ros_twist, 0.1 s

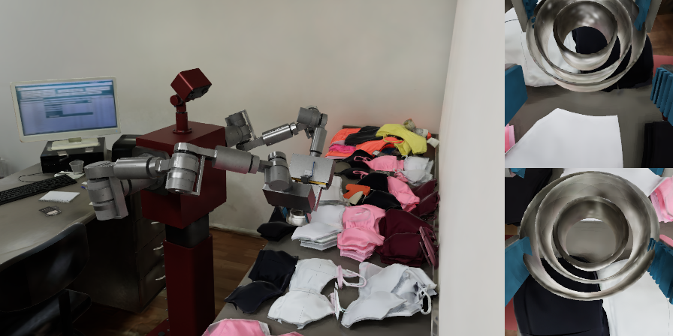R 394 47 176, -5 57 -82, 100 9 0, 72. L 388 108 190, 5 -57 -82, -100 -8 0, 74. Base. Camera 988 -1219 848, -48 81 -34, 86 51 0

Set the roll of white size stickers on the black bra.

right_twist: {linear: {x: 0.000, y: 0.000, z: 0.000}, angular: {x: 0.00, y: 0.00, z: 0.00}}
right_gripper: {position: 0.055}
left_twist: {linear: {x: 0.004, y: 0.010, z: 0.031}, angular: {x: -0.02, y: -0.02, z: 0.00}}
left_gripper: {position: 0.074}
cmd_vel: {linear: {x: 0.000, y: 0.000}, angular: {z: 0.00}}
